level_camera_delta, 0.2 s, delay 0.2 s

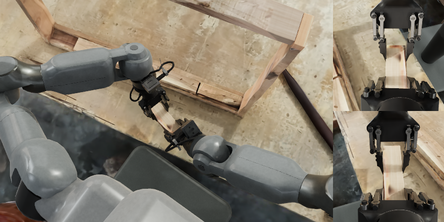R 14 1225 260, -35 84 42, 77 0 64, 46. L -17 1224 297, 28 90 -33, -76 0 -65, 46. Camera 1310, 0 97 25, 100 0 0

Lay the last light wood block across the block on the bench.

R500500500500500500525 L500500500500500500454
